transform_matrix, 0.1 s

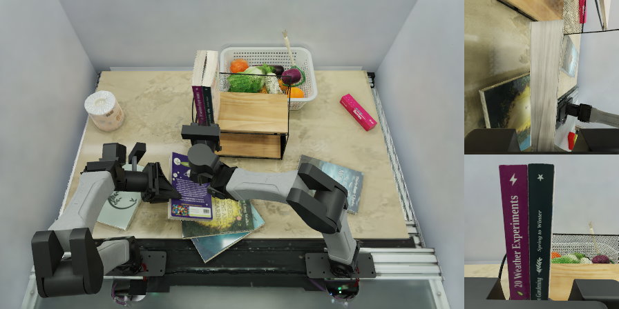R 358 80 214, 100 -6 2, -6 -100 0, 23. L 159 171 135, 17 -84 -51, 3 -52 86, 17. Camera -154 8 959, 49 0 -87, 1 -100 0
right matrix: -0.021 -0.056 0.998 0.358 0.004 -0.998 -0.056 0.080 1.000 0.003 0.021 0.214; gripper: 0.023
left matrix: 0.985 0.029 0.168 0.159 0.159 -0.515 -0.842 0.171 0.062 0.857 -0.512 0.135; gripper: 0.017

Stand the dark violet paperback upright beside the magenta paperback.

right matrix: 0.076 0.224 0.972 0.322 -0.055 -0.972 0.229 0.073 0.996 -0.071 -0.062 0.219; gripper: 0.063
left matrix: 0.991 -0.055 0.123 0.151 0.087 -0.434 -0.897 0.172 0.103 0.899 -0.425 0.151; gripper: 0.000
